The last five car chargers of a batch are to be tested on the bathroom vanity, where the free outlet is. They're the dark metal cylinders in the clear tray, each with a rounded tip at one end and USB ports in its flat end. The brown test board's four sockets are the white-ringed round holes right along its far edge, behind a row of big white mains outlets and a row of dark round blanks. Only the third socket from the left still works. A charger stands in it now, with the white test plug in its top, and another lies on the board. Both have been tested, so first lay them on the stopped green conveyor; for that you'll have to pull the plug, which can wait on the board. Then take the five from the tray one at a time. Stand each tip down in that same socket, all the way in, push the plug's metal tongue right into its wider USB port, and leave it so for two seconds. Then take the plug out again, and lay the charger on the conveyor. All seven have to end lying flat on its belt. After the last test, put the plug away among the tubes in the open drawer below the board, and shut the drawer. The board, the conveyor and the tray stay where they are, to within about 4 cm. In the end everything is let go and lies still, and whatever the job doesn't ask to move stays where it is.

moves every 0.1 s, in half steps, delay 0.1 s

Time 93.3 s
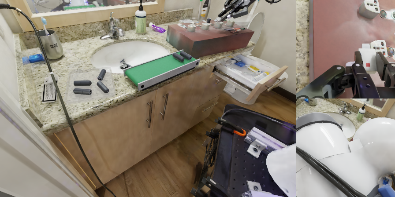C544 R591550448433574504466465588023e617456335

R503484533540464476490
R504486535540464476490
R504488535540464476490
R504488537540464476490
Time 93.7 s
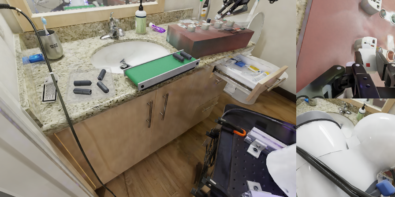C544 R592548452439579506447454571023e615456335

R504492539540464476490
R502492541540464476490
R502494541540462476490
R501496543542462476490
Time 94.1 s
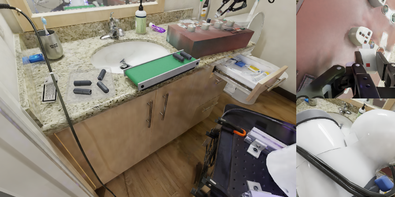C544 R592546457445583511431448550023e614456335

R503498545542462476490
R503500545542462476490
R503502545540464476490
R503502547540464476490
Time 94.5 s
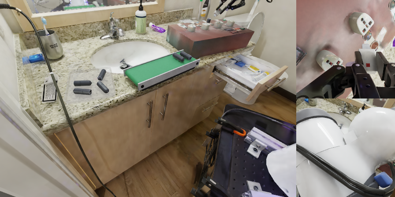C544 R593546462450585517419447524023e614456336

R503502547540462476490
R503500547542462476490
R503500547542462478490
R503502547542462478490
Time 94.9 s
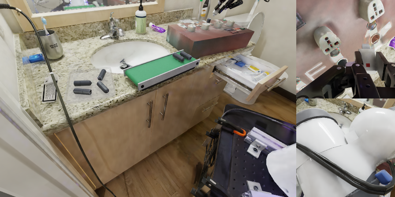C544 R593547467454585524412453498023e613457337

R503502547542462478490
R503502547542462478490
R505502545542462478490
R505502545542464478490
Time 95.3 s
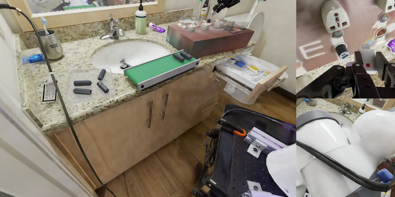C544 R593548473457584532411465472023e613458338

R505502545542464480490
R502500535532474487490
R501500531530476489490
R501500531528478488490
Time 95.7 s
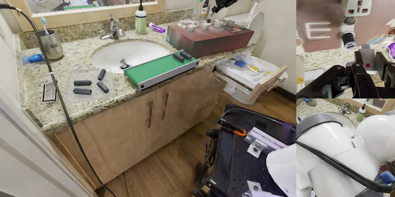C544 R594550477458582538415479452023e615460340

R499498530530478489490
R498496524523486494490
R498498522523486494490
R500500522524484492490
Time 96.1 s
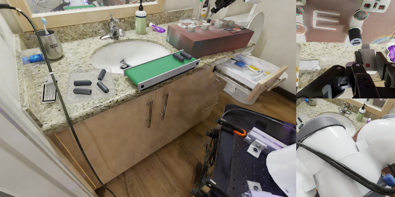C544 R594551480457580542420488441023e616461341

R501500520524484492490
R499500518519488493490
R499498516517490495490
R500494514513496496490
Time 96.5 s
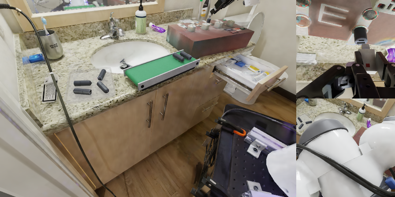C544 R594552482456578544425496434023e617462342

R498490512511498498490
R498488510508500499490
R498488510508500499490
R498488510508502499490
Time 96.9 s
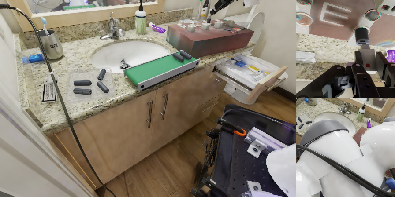C544 R594553482456578545426498432023e618463342

R501490508506502499490
R499496504
hold
hold
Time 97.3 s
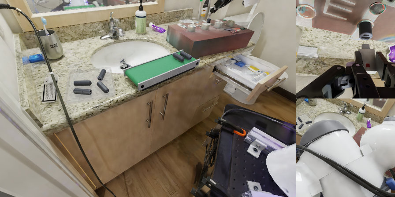C544 R594551484457576548426500433023e618463342

R501502496
R501502496
R501502496
R501500496
R501500496
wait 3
R499502496
R499504496
R499508496
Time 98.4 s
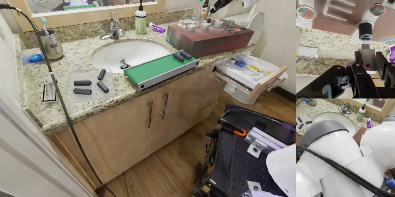C544 R594552483457576548426500433023e618463342

R498510498
R500510498
R500510500
R500510502
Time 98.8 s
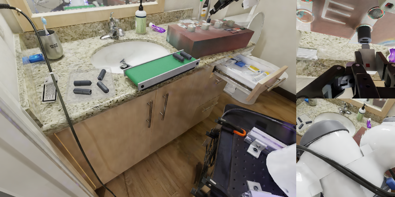C544 R594553483457577548426500433023e618463342

R500510502
R497508506
R497508508
R497506506
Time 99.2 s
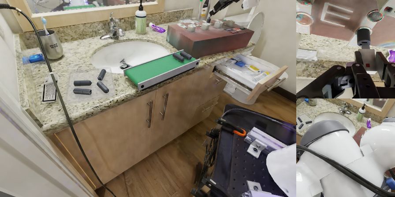C544 R594554482457577548426500433023e618463342

R497504504
R500504502
R504502503
R504502503
R503502507
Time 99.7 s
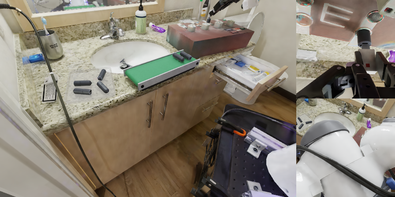C544 R594554483457577548426500433023e618463343

R501502506
R497502506
R497506506
R495510505
R497516506
R497520506
R497518506
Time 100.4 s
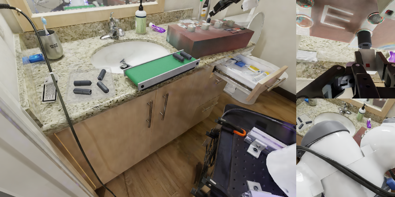C544 R594555482457577548426500433023e618463343

R499512506
R499506506
R497504506
R497504506
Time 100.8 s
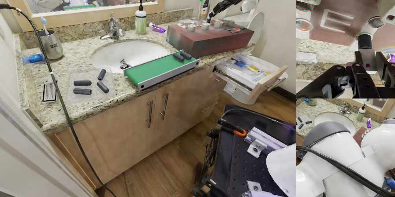C544 R594556483457577548426500433023e618464343

R497504506
R497504506
R497504506
R497504506
R497504506
R497504504
R499504504
R500504502
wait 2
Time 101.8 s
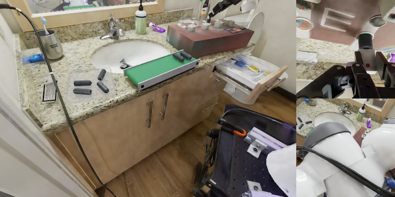C544 R593557483457576548426500433023e618464344

hold
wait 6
R500502500500500500514
R500502500500500500512
R500502500500500500512
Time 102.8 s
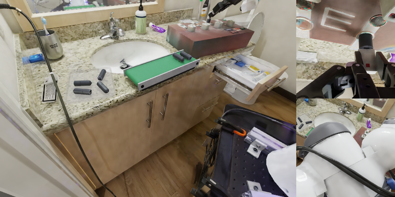C544 R593557483457576548426500433026e618465344

R500498500500500500506
R502486502
R503476505
R502478502
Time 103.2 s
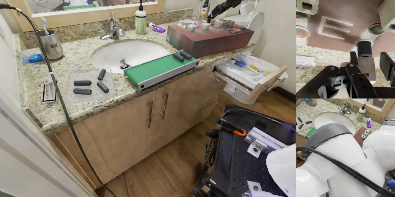C544 R593559483456577547426499433035e619466345

R500484498
R501490494
R499494492
R501498492
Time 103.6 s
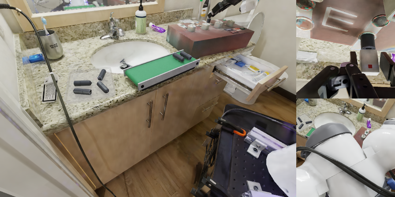C544 R593557484457576548426501433035e619465344

R499502492
R500504490
R500504490
R501502492
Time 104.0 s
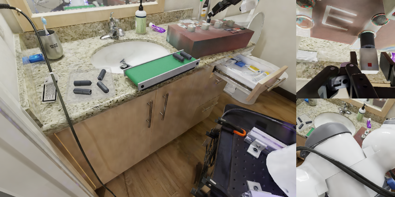C544 R593557484457576548426500433035e618465344

R501500494
hold
hold
hold
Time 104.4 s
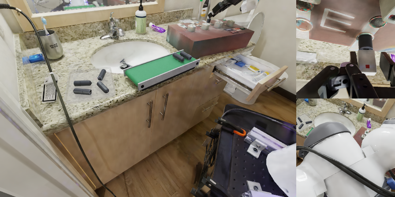C544 R593557483457576548426500433035e618464344

hold
hold
hold
hold
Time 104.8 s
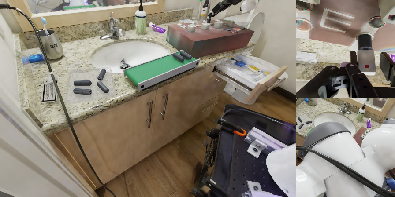C544 R593557483457576548426500433035e618464344

hold
hold
hold
hold
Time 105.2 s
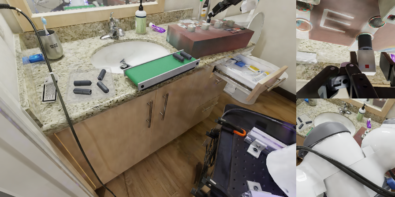C544 R593557483457576548426500433035e618464344

hold
hold
hold
hold
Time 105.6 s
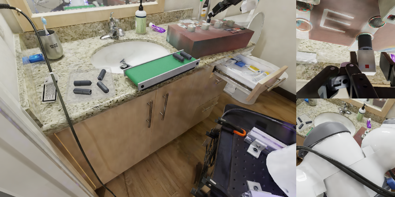C544 R593557483457576548426500433035e618464344

hold
hold
hold
hold
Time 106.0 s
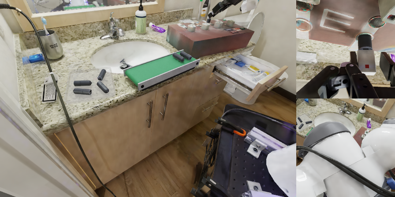C544 R593557483457576548426500433035e618464344

hold
hold
hold
R500502502500500500465
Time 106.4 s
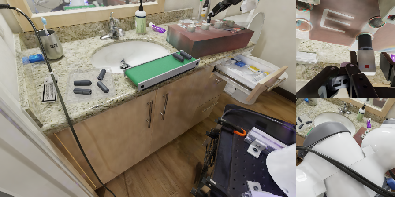C544 R593557483457576548426500433035e618464344

R500502502500500500465
R500502502500500500467
R500502502500500500476
R500502502500500500477
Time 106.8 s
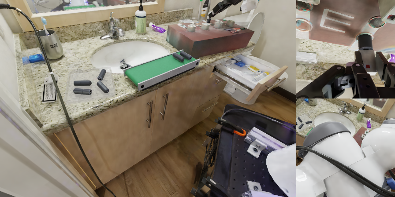C544 R593557483457576548426500433023e618464344

R500502502500500500477
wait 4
R500492502
R500482502
R500472502
R500460502
R500452498493506503490
R501448496487514506490
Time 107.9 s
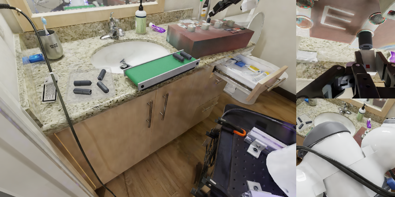C544 R593555483456576548425499434023e618464343

R502450490476522508490
R503456484470530511490
R505462479466534513490
R506468475463536514490
